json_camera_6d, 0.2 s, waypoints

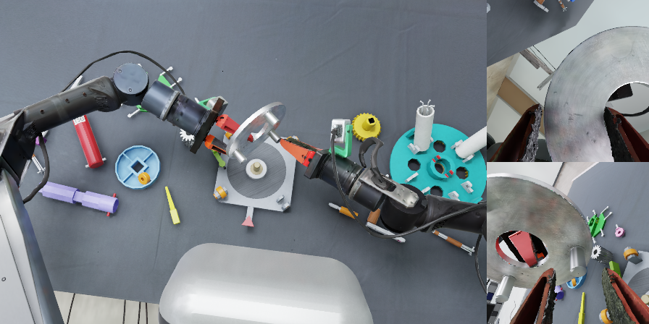R 88 -31 835, -77 -50 39, 48 -8 87, 32. L -5 -29 834, 87 48 12, 45 -66 -60, 45. Camera 1027, 0 -26 -96
{"right": {"position": [0.088, -0.031, 0.835], "rotation": [0.409, -0.861, -0.303, 0.484, -0.077, 0.871], "gripper": 0.032}, "left": {"position": [-0.005, -0.029, 0.834], "rotation": [0.212, -0.575, 0.790, 0.452, -0.660, -0.601], "gripper": 0.045}}

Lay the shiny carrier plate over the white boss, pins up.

{"right": {"position": [0.083, -0.031, 0.839], "rotation": [0.407, -0.862, -0.303, 0.484, -0.077, 0.871], "gripper": 0.032}, "left": {"position": [-0.005, -0.029, 0.834], "rotation": [0.211, -0.575, 0.790, 0.452, -0.659, -0.601], "gripper": 0.030}}
